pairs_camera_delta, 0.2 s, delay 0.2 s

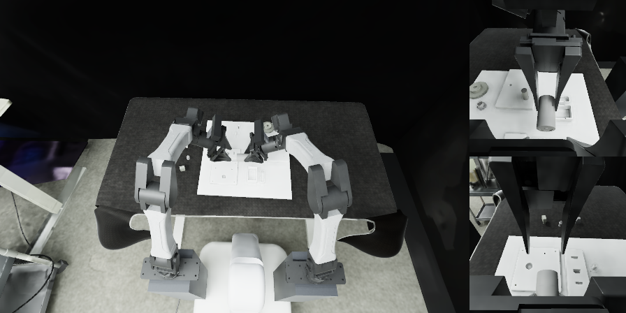R 49 2 1010, -88 22 43, 3 -86 51, 29. L -24 -9 991, 89 26 38, -2 85 -53, 50. Camera 969, -1 -52 -85

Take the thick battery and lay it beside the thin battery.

R: position x=-1 y=+1 z=+0 rotation rx=-0.2 ry=-0.1 rz=-0.2 grip=-11 | L: position x=+5 y=+2 z=+4 rotation rx=-0.1 ry=+0.0 rz=+0.0 grip=-1
